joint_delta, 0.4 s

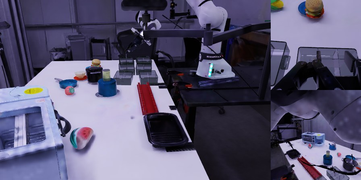R joints -38 45 -22 -101 95 127 47, 491 -525 115, 76 6 -65, 11 -99 4, 48. Camera 500 1313 534, -4 -92 -38, -100 5 0

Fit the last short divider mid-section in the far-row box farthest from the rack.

R495515505510505499495487
